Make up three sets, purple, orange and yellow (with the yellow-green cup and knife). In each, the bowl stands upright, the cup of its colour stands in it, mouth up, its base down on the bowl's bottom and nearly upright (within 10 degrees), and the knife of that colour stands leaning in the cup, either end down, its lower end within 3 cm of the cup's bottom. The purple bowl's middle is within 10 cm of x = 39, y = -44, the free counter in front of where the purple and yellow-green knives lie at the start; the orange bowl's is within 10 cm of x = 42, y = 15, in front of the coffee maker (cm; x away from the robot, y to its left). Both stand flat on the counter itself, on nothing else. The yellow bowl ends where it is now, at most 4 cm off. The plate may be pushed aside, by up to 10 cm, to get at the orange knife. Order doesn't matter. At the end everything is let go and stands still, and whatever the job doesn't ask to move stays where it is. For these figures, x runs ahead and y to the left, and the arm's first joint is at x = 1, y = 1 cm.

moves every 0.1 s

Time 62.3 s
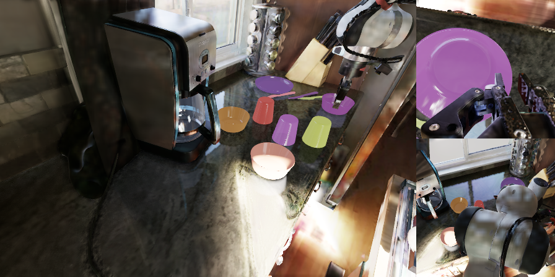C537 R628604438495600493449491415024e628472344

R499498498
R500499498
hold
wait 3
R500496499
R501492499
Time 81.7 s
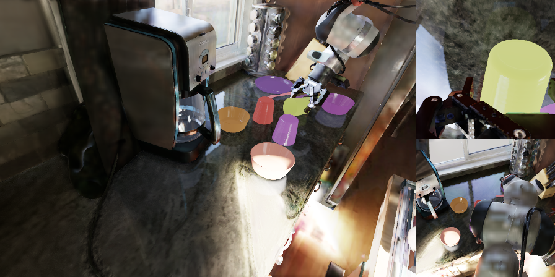C537 R590609439456588482536499407088e630479357

R500499498510500476500
R501500498510500476500
R502500499510500475500
R501500499510501475500
R500500500511501476500
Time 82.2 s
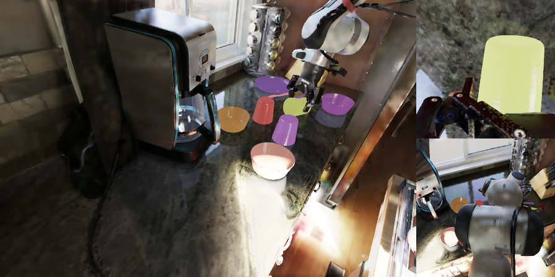C537 R590609439484598492536498407088e625476350

R500500500511501477500
R500500501511500477500
R500500502510500477500
R499500503510500477500
R499500503510500476500
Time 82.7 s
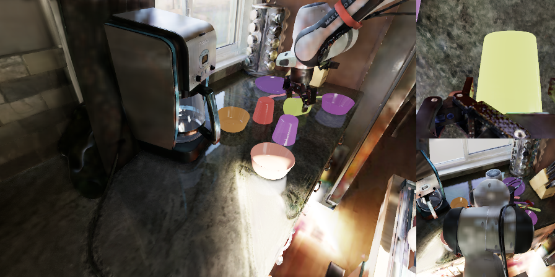C537 R590608438517598507536500407088e619475346

R500501502509501475500
R500501503509501475500
R499502507509501476500
R498503510509501476500
R498503512508501478500
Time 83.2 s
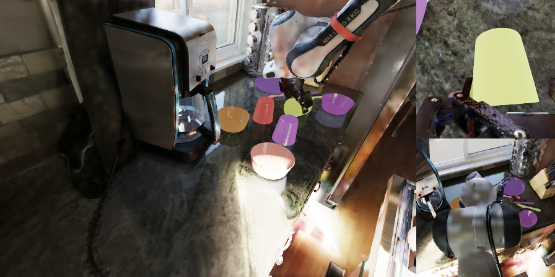C537 R590606435544588517536500407088e612476344

R497504513507500480500
R497504513505500486500
R498504513503500491500
R499503513502500494500
R500502512501500496500
